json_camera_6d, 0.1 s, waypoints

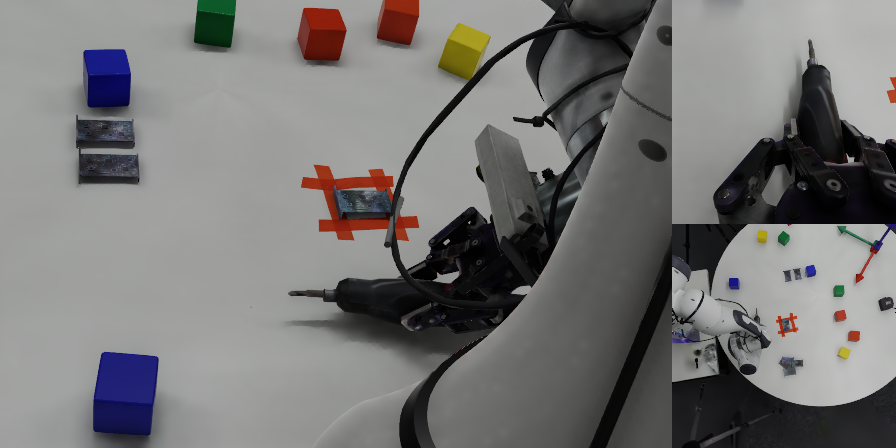R 75 77 896, -79 44 42, -4 -73 69, 43. Camera 701, 20 -68 -71
{"arm": {"position": [0.075, 0.077, 0.896], "rotation": [-0.614, -0.526, -0.589, -0.039, -0.726, 0.687], "gripper": 0.043}}

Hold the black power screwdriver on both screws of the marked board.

{"arm": {"position": [0.079, 0.021, 0.852], "rotation": [-0.713, -0.457, -0.532, -0.038, -0.732, 0.680], "gripper": 0.003}}
